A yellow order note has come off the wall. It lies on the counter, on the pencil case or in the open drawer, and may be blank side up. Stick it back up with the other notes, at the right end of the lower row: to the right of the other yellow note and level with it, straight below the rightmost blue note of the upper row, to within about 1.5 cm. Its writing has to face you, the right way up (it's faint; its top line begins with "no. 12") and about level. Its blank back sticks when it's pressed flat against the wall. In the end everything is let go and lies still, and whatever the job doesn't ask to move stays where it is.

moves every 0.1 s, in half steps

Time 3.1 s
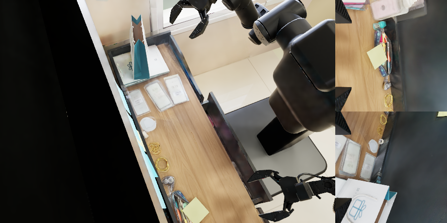C565 R509692424441558444432501573108e606705442 L568726266419557484480499598108e692655241

L488516491500506500500
L475530485498512500500
L451542471493524494500
L433552470490534490500
L419536465483542482495
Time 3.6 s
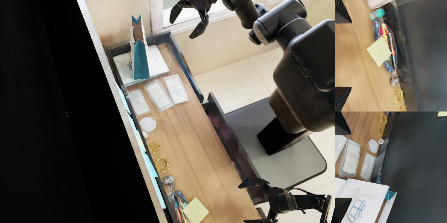C565 R509692424441558444432501573108e606705442 L558737263423563499501503600108e679658230

L418526471481546474495
L415498474477546473495
L423490476475544470500
L427476479476542468500
L433474480476540466500
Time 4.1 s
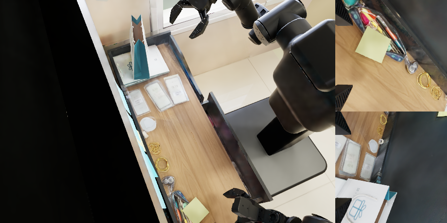C565 R509692424441558444432501573108e606705442 L542740259450586513545512589102e642652215

L433466486474536466495
L441466490473532462495
L442468496471532461500
L443474500469528461500
L455512501475518472500
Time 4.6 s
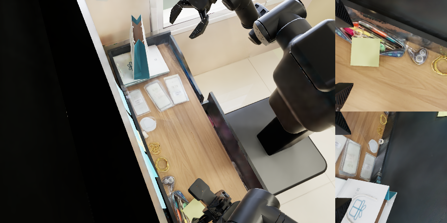C565 R509692424441558444432501573108e606705442 L528734259486599500572510568098e600635222

L468546497483508484500
L497558495492502488500
L500544498
L500524498
L500510500
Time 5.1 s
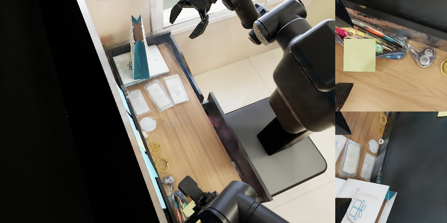C565 R509692424441558444432501573108e606705442 L526743258492600495574509566098e590637228

hold
hold
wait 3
L498516500502500502494
L496532501504502503494
L500544498502500500491
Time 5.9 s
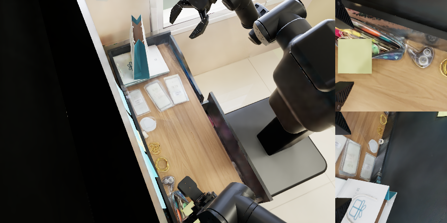C565 R509692424441558444432501573108e606705442 L525747259490599496575510566093e589639228

L503546496502498500494
L500542498
L500538498
L498520498498500498482
L500506498498500498491
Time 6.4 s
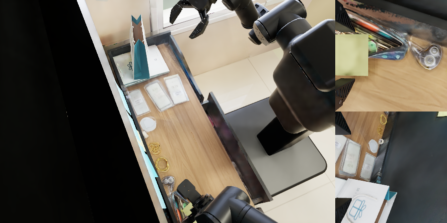C565 R509692424441558444432501573108e606705442 L525755258490599497575510566082e588643228

L498500500500500500482
L500500500500500500487
L502500500500500500490
L500500500500500500491
L500500500500500500491
L500500500500500500491
L502486500
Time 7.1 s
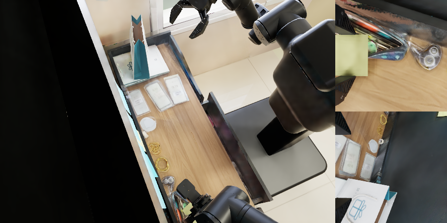C565 R509692424441558444432501573108e606705442 L525755258490599496575510566075e588643228

L504474501
L500454500
L496440499
L494458499
L494484499
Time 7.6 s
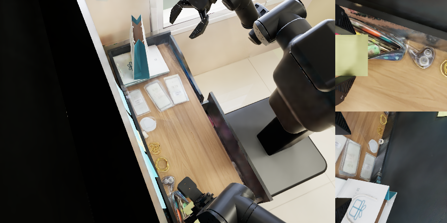C565 R509692424441558444432501573108e605705442 L525746258490599496575510566075e590638228

hold
hold
R486500481502492500500 L501478513508494500506
R471498463502484498500 L503458525516490499500
R454498435504472499500 L499444536529486500500
R443498419506464499500e430462551 L502442547537482498500
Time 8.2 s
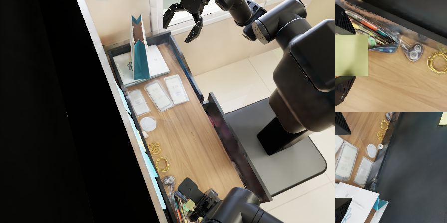C565 R502691414450560438422500563108e596702447 L527738265493599512569497572075e594637225

R439500402505458497500e416452552 L500448551540478496500
R441502400507458495500 L498454557544476497500
R445506391505456495495 L502464558544476495500
R448508385505456495495 L505470554544478493500
R459514383503456495495 L503470556544478493500
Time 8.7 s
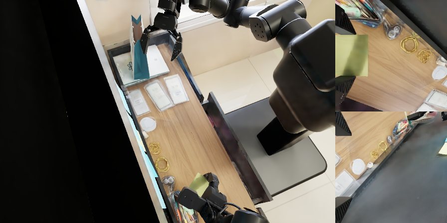C565 R488693386479564427404501528104e572691454 L528728281492587548552462577075e601641221

R468516381501454494500 L504470552545478491500
R484520380495456495500 L504470552545478491500
R497522379491458496500 L504470552545478491500
R522526382484458499500 L503472554545478489500
R542526386478460499500e476530456 L505470554546480487500
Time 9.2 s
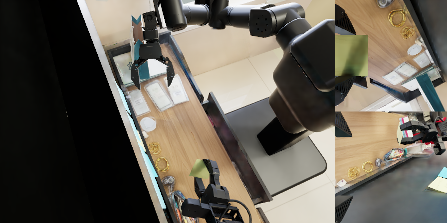C565 R488699356511558419401503489102e555689447 L529719296486561578532428561075e608649217

R567526395468466497500 L506470552544480487500
R579524406464472497500 L504470552543480489500
R594522419460478494495 L504470552544480487500
R603516427457482491495 L504470552546480485500
R611510456450488484500 L504470552544482485500
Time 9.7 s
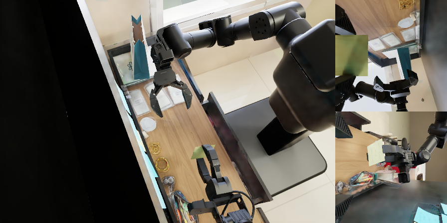C565 R511702334532525409406498467099e565704436 L529709310475527593513406530075e612657216

R615508479446490476500 L506470552544482485500
R586510469463496480500 L505472544540484486500
R558508447482500486500 L506480538533488487500
R537498448493500496500 L503484527522492490500
R523500460 L504490521516496493500
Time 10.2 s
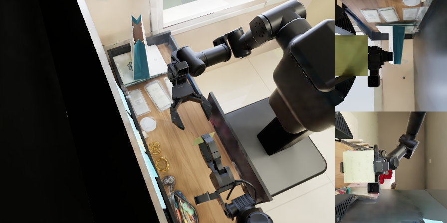C565 R527703324535500406406500465097e581713428 L529703319465502594501400502075e614663217

R510500480 L502494511509498498500
R506498493 L503500507
hold
hold
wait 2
R505500485500498500495
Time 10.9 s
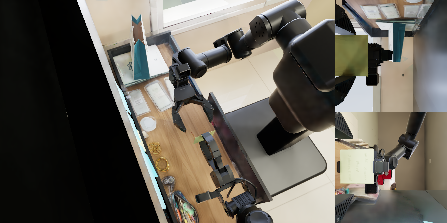C565 R529703322536500407407500464097e582714427 L529703320465500594500400500075e613664217

R510498471498498500495
R513496466498498500495
R513498466498500500493
R512498474500500500495
R510498482
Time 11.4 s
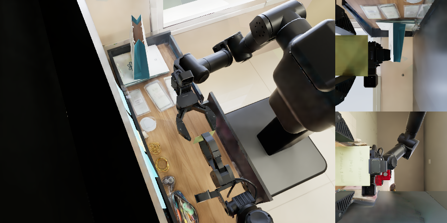C565 R531703315536499407407500464089e582715424 L529703320465500594500400500075e613664217

R504498491500498502492
R501498496500498500492
R500500498500500500492
R500500500500500500492
R502500500498500500492
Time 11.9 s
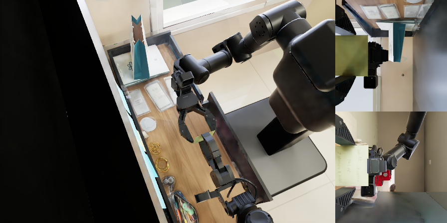C565 R532702314537499407407500463078e581715423 L529703320465500594500400500075e613664217

R502500500498500500492
R500500500500500500492
R500500500500500500492
R500500500500500500495
R500500500500500500495
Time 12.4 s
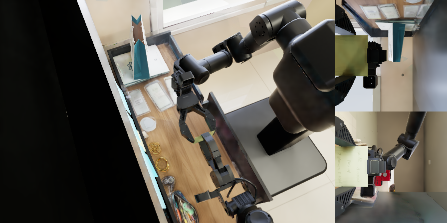C565 R532702314537499407407500463075e581715423 L529703320464500593500400500075e613664217

R500500500500500500506
hold
hold
hold
L500500500500500500514
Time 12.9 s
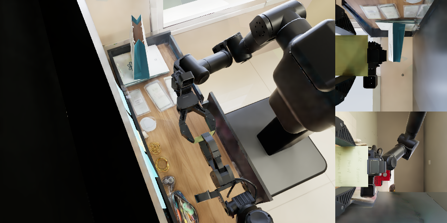C565 R532702314537499407407500463075e581715423 L529703320465500594500400500076e613664217

L500500500500500500513
L498500500500500500510
hold
L496500497
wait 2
R491500523 L502500488
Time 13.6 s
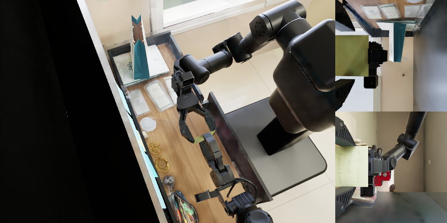C565 R532702315537499407407500463075e581715424 L529703320465500594500400500087e614664217

R483500543 L506498479
R476468548509510496500 L512500462500498500506
R477432542518520493500 L516500452500498500506
R483402525521524498500 L517502446498498500509
R484396509523526499500 L518500444498500500507
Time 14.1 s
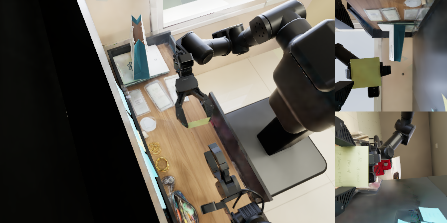C565 R526689323523509403403510478075e578711430 L533702310465500594500400500094e620662215

R480398488522526504500 L517500448
R473404474520528510500e398496438 L514502454
R459422442516532520500e389496405 L511502468
R448430416513536527500 L507500477
R462458398510534531500 L502500488
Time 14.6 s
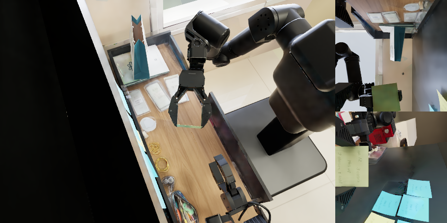C565 R513672310488528405401499513075e556709415 L536702302465500594500400500097e624660214

R471470392508530538500 L499500494
R488494408511524537500e457478460
R493498425514522540500e455472479
R488514450513518544500
R489518465513514546500
